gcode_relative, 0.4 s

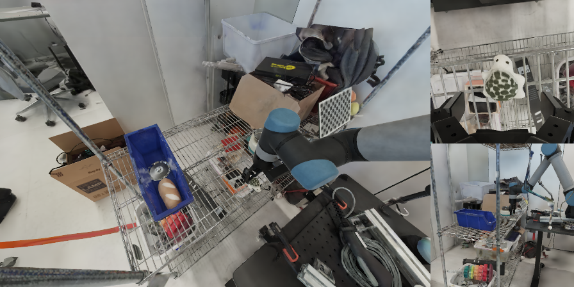R 551 22 63, 0 0 -100, 8 100 0, 78. Camera 402 322 597, 53 -36 -76, -54 -84 2

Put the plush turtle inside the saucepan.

G91 G1 X0.1 Y0.3 Z-20.3 A0.3 B0.4 C1.1 S78.0
